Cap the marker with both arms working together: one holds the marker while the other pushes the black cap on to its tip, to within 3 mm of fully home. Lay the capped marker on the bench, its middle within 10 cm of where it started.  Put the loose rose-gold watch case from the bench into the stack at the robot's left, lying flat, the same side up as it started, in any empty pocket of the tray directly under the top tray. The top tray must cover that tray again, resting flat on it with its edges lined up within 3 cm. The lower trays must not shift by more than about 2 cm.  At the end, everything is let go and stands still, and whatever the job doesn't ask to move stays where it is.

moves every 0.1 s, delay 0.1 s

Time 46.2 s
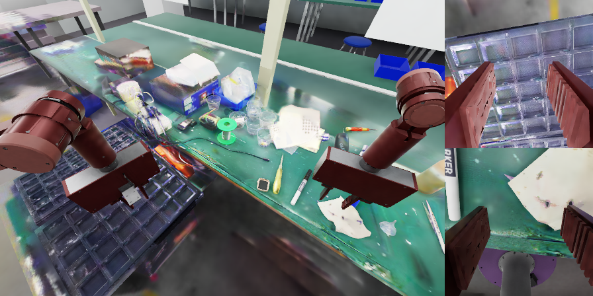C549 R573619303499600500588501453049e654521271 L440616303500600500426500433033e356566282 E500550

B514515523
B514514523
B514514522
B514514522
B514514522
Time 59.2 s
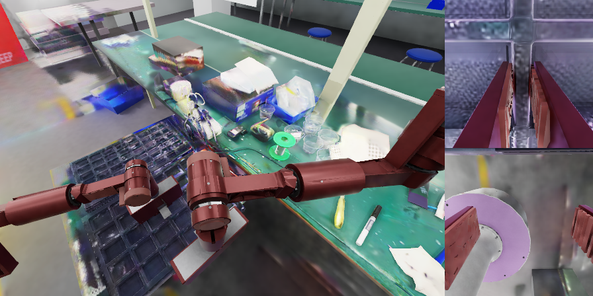C548 R495635277495600504576501564063e585560300 L447669316500600500425500434010e366594274 E500550

hold
hold
hold
L500500500500500500518
L500500500500500500518
L500500500500500500508
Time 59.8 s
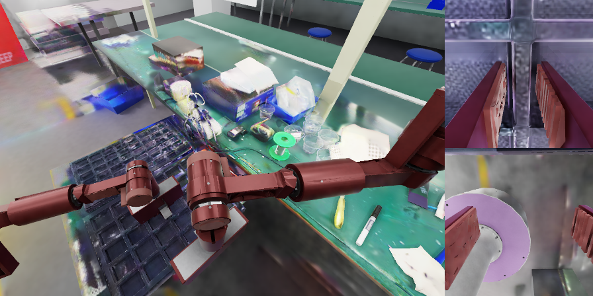C548 R495635277495600504576501564063e585560300 L447670317500600500425500434023e366594274 E500550

hold
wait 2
L500493500
L500487500
L500478499500500500505
L500470500500500500505
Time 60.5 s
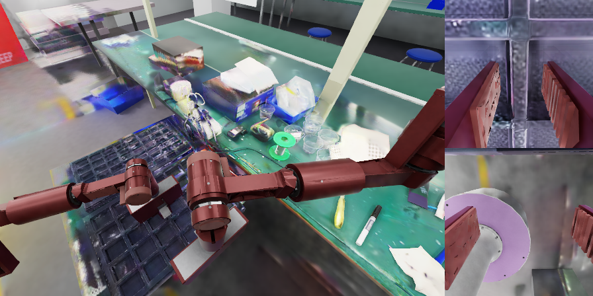C548 R495635277495600504576501564063e585560300 L447667316500600500424499434028e366593275 E500550

L500464501500500500518
L500460501500500500516
L500458501501500500520
L500458501501500500516
L501475501500500500505
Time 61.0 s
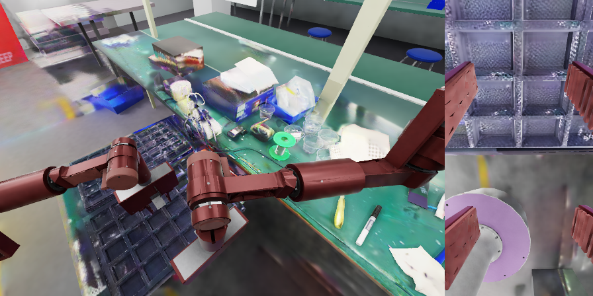C548 R495635277495600504576501564063e585560300 L447647316499600500425499434061e366587279 E500550

L501493501e502502500
Le501505498
hold
hold
hold
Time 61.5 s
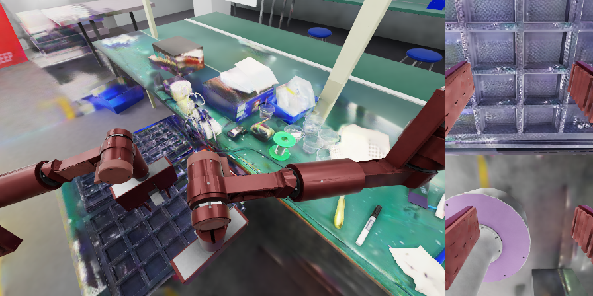C548 R495635277495600504576501564063e585560300 L447643316500600500424500435063e367585280 E500550

hold
hold
hold
hold
hold
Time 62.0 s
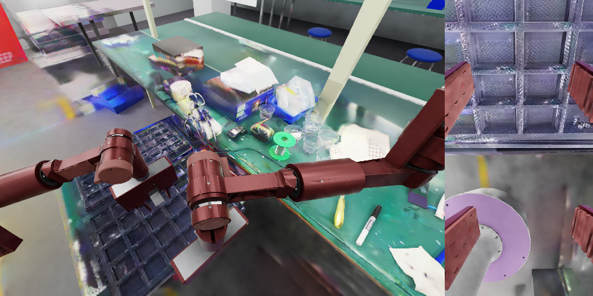C548 R495635277495600504576501564063e585560300 L447643316500600500424500435063e367585280 E500550

hold
hold
hold
hold
hold
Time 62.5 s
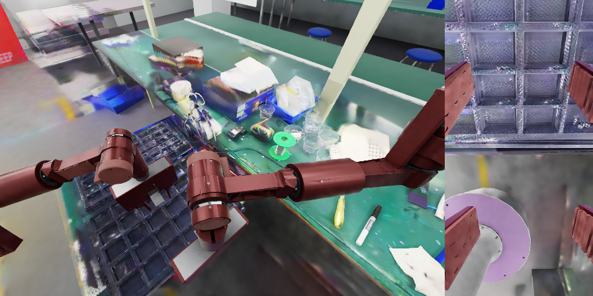C548 R495635277495600504576501564063e585560300 L447643316500600500424500435063e367585280 E500550

done
